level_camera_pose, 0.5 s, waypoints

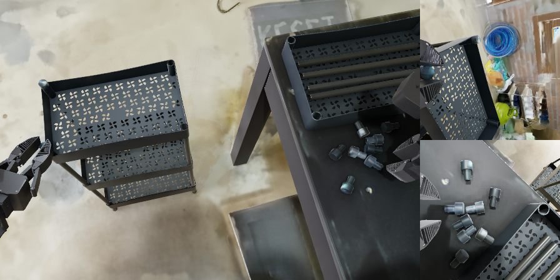R 333 665 209, -18 98 9, 56 3 83, 27. L -350 776 278, 25 42 87, 96 0 -28, 18. Camera 1467, 0 94 35, 100 0 0
R583666302482598509556503583027 L413694320525542587596500472018

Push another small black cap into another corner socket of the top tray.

R582668302488599511556498583026 L412696320524541588596501473000
